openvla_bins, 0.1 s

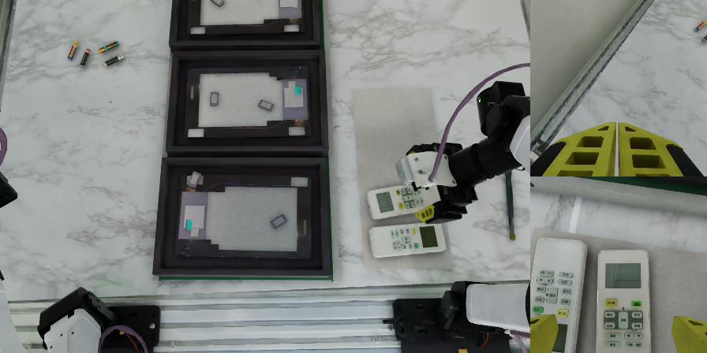R 256 26 794, -51 37 78, -17 -93 33, 72. L -434 -5 697, -39 -41 82, 84 -52 14, 0. Camera 856, -3 -30 -95

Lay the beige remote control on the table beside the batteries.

128 129 133 128 128 128 196 128 128 128 128 128 128 0
